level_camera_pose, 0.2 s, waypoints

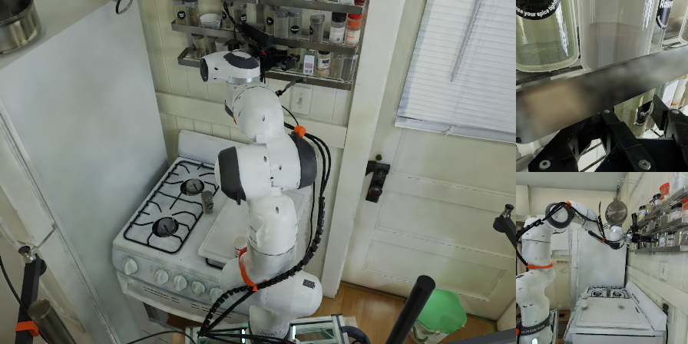R 113 653 1274, 78 16 60, 61 0 -79, 43. Camera 1236, 0 68 73, 100 0 0
R528663568578516560561500421043

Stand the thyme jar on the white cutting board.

R525663564578516560561500421003
